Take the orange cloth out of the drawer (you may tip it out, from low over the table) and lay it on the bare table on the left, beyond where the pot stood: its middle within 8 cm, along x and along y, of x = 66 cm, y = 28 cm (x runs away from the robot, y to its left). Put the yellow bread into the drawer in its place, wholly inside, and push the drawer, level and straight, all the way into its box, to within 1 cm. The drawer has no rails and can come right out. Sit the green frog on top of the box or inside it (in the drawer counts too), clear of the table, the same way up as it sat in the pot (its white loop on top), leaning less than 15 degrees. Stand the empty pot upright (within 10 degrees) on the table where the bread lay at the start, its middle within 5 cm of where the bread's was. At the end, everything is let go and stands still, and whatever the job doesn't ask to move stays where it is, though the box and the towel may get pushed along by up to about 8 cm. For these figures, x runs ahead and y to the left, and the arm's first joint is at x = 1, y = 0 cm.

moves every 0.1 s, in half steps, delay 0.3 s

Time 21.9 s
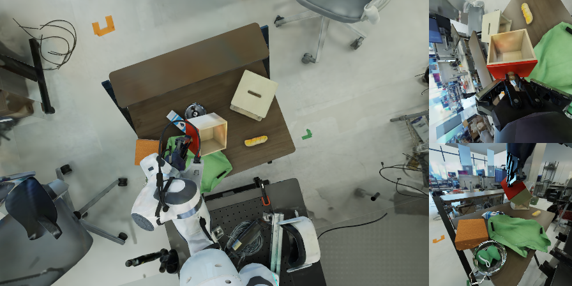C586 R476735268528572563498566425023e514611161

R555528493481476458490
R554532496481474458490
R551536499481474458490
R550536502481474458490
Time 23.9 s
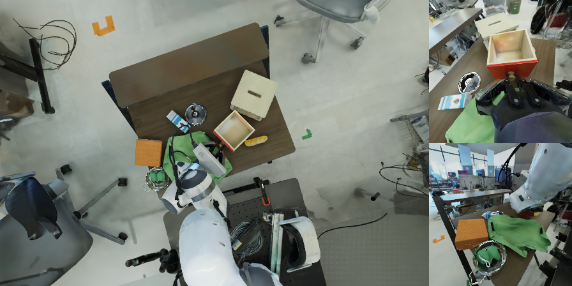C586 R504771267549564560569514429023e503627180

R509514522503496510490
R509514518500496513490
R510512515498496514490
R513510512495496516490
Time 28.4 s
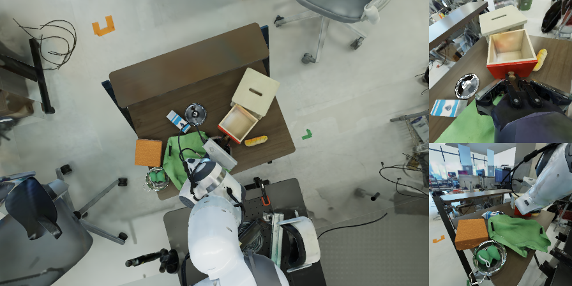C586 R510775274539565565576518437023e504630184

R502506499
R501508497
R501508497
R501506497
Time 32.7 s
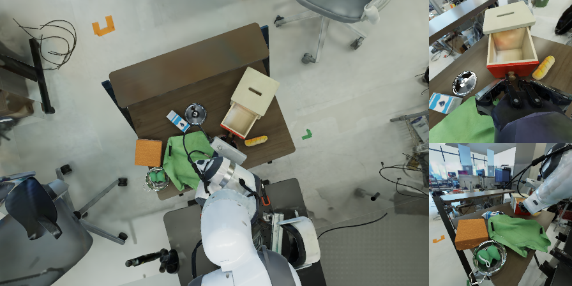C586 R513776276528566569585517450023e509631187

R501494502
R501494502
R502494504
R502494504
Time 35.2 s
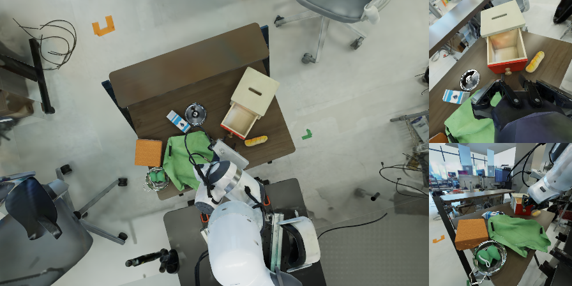C586 R513767269524576560578521441045e514622180

R534488505478512522500
R530494503481510521500
R525496496484506517500
R527496496479508520500
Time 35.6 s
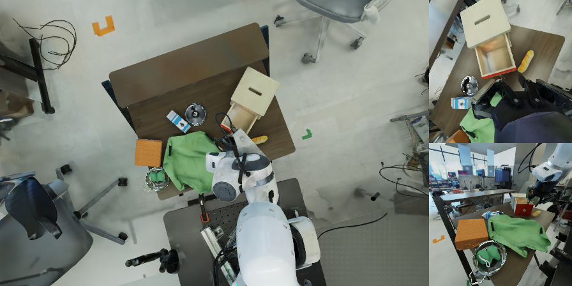C586 R521762270517588544566523429045e523619179

R526496494484506517500
R538494495477510521500
R547496492471514523500
R552500492465516529500
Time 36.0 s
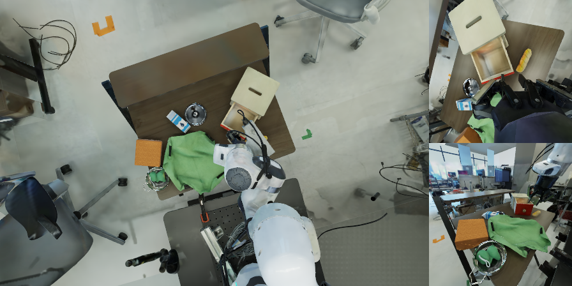C586 R524762271510593536560523424045e531618179

R554504496465516533500
R554510500466518535500
R549520509467518537500
R540532518466518539500
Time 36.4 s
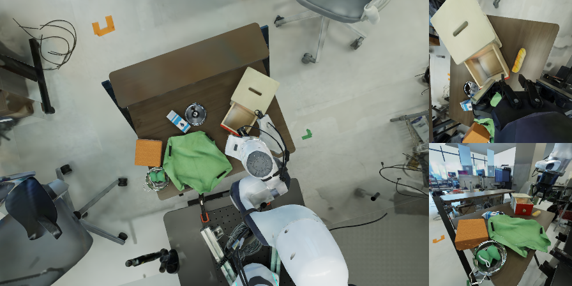C586 R533760269499598520548518414045e545617177

R532540524467518541500
R525542528470516539500
R517538530475514535500
R505530529484508526500
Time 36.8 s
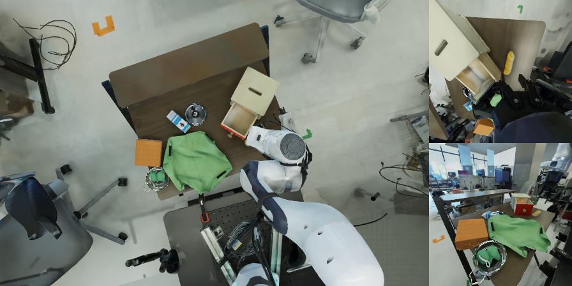C586 R541761267487599507538511408045e555619177

R500524527487508522500
R498520523487506522500
R501518520487506522500
R505518520488506521500
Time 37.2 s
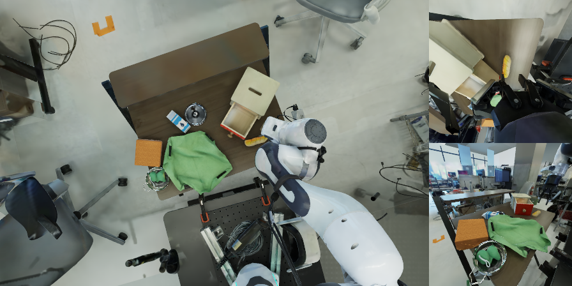C586 R545765269477597498531506405045e563625181

R508518521488506521500
R507520519488506521500
R503516519491506518500
R496514520494504514500
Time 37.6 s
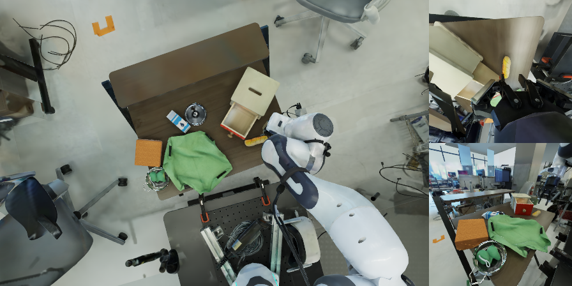C586 R547766269471596494528502404045e567628182

R493512517496502513500
R489508514496500511500
R491508513496500511500
R491508513498500510500
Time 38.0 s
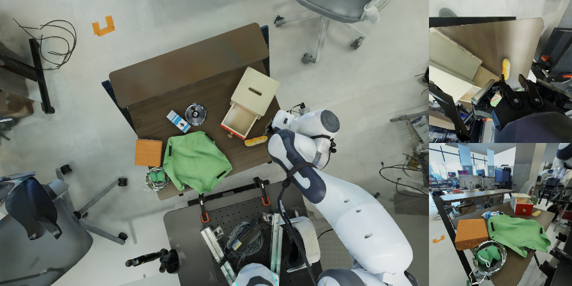C586 R549767270468594492525500403045e569630183

R493508513498500510500
R497508508499500507500
R500504504
R501502502
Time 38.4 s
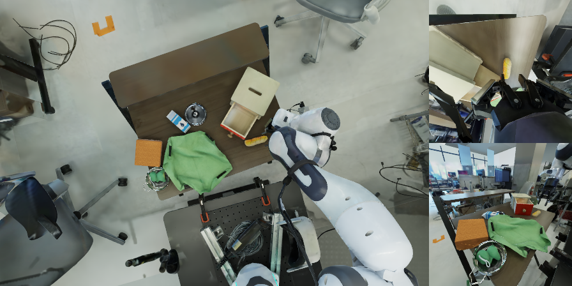C586 R548768271465593491525500403045e570632184

hold
R496496497
R498496496
R500496496
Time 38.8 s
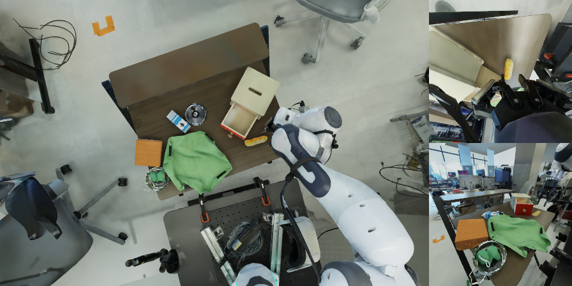C586 R548769272463592491525500403045e572634185

R502498495
R502498495
R502498495
R502498495
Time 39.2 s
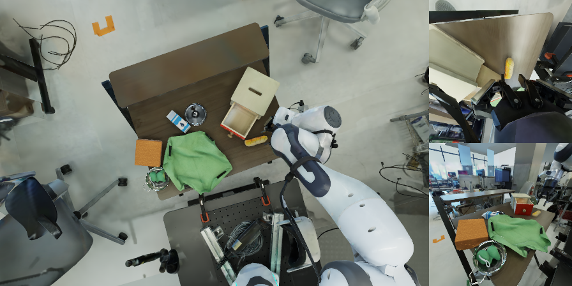C586 R547769272463592491525500403045e572634186

R493520495
R484542495
R479556493
R477568498
R479572502
R483572502503500496500
R487564502504500494500
R491556504504500494500
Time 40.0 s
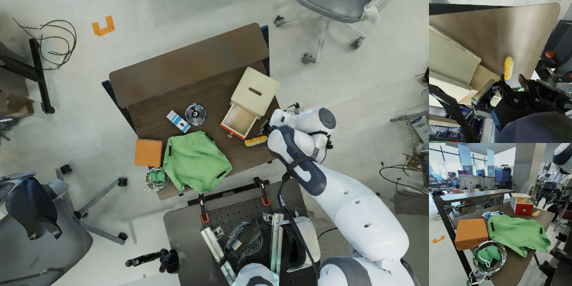C586 R543774270461592489526499403045e572636187

R496544504504500494500
R498536505504500494500
R502528508504502494500
R504522509505502493500
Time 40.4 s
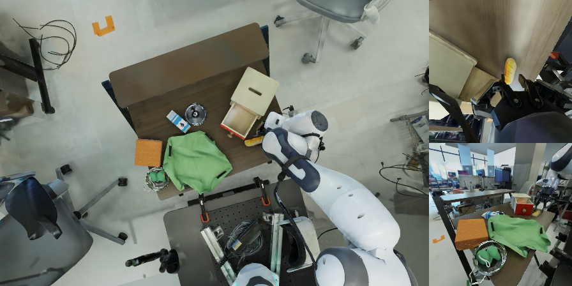C586 R541781269461591488527499404045e572640190

R504520509505502493500
R504518507504500494500
R504520504504500494460
R502518504502502495460
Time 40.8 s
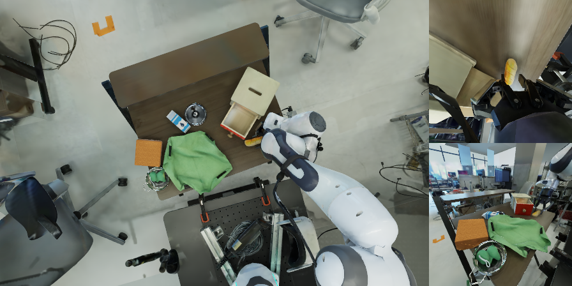C586 R541782269461591489526500404045e572641191

R502512504500502496460
R501506502501502497467
R501506502501500497472
R501506502502500499473
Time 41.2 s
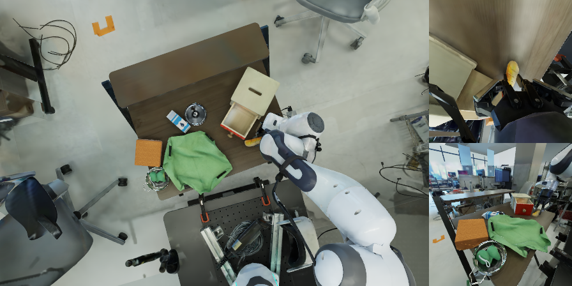C586 R541784270463592490526500404027e572641191

R501506502500500500473
R500506500
R500506500
R500506500
R500506500
R500472500
R500440500
R500392500
R502346499
R502360490
R502346477
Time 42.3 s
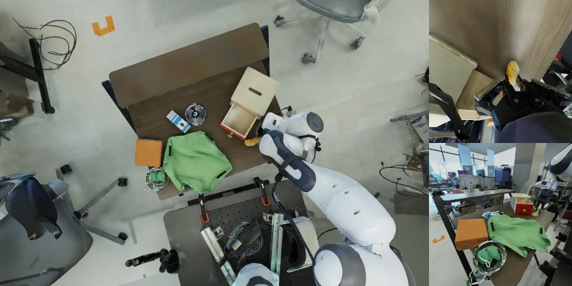C586 R541782271464593491526501403027e571639190

R498340470
R495372467495500503490
R496408469
R493444468495500503490
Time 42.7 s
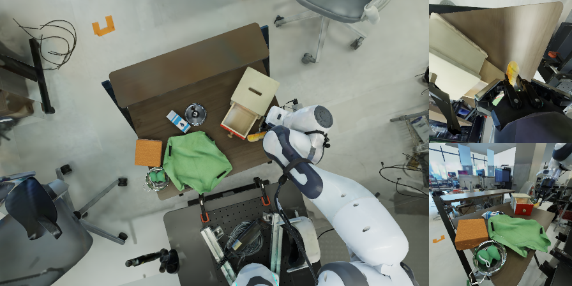C586 R542764274464593492526502403027e569631184

R491466469493500504490
R490472471494500505490
R490472476494500505490
R493472481
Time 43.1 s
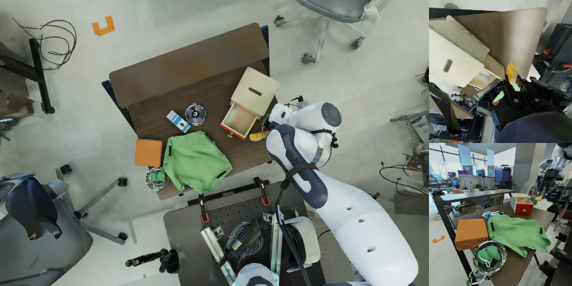C586 R542756272466594492526502403027e567626180

R498476487
R499484494
R500494496
hold
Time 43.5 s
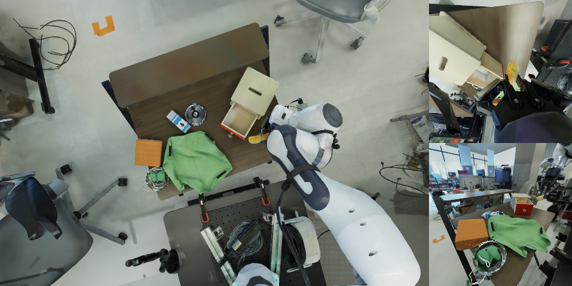C586 R541753270464593490525500403027e566624178

R498504501
R500504504
R501504506
R501504506
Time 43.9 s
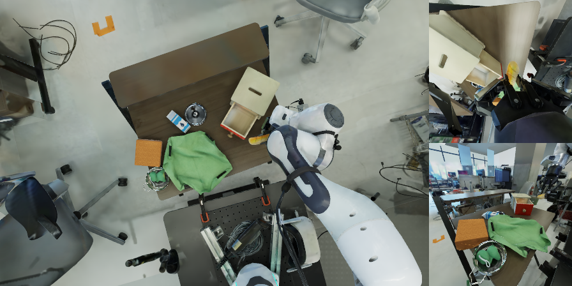C586 R541752269464593490526499403027e566623177

R501504506
R501504506
R501504506
R501504506
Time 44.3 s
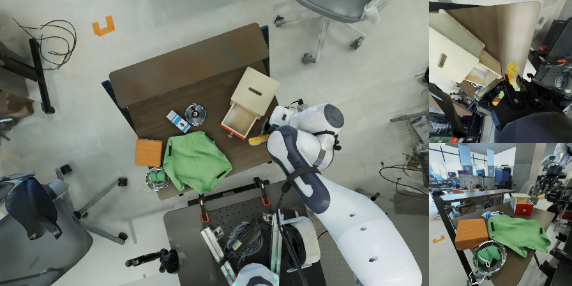C586 R541752269464593490526500404027e565623178

R484500521504500491490
R469498536509500482490
R450494556514498471490
R439490566515498459490
R450488556513500462490
R453482559516502461490
R458480563517502458490
R475482553516504465490
